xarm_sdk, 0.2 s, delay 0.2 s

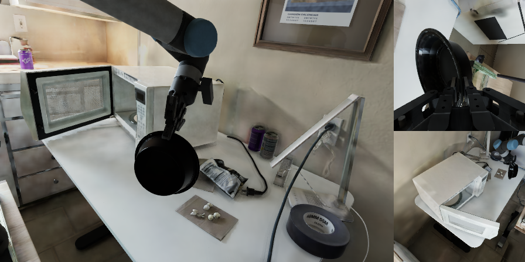R 408 -131 260, -64 -32 -70, -62 -31 72, 10. Camera 51 -521 490, 71 59 -38, 67 -73 11
arm.set_servo_cartesian([408.1, -130.8, 260.3, 134.3, 0.0, -63.2])
arm.set_gripper_position(97)

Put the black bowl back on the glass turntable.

arm.set_servo_cartesian([421.3, -80.1, 248.2, 139.4, -4.2, -63.4])
arm.set_gripper_position(0)
